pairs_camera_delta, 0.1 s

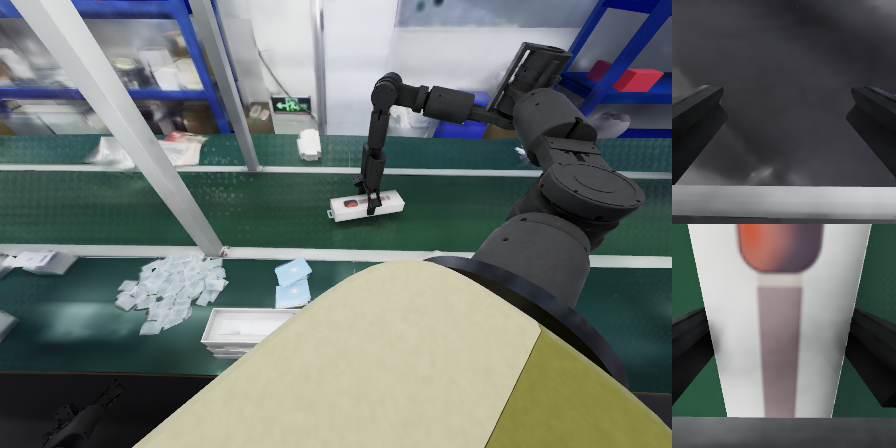R 101 -64 777, -3 68 73, -25 -71 66, 73. L -654 473 627, -48 5 87, 72 -54 43, 78. Base. Head -42 49. Camera 609, 0 -66 -75

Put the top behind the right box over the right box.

R: position x=-68 y=+16 z=-29 rotation rx=-1.3 ry=+1.8 rz=+2.7 grip=-5 | L: position x=+0 y=+0 z=+0 rotation rx=-0.1 ry=+0.0 rz=+0.0 | base forward=+0 left=+0 turn_left=+0.0 | head pan=+0.1 tilt=-0.1
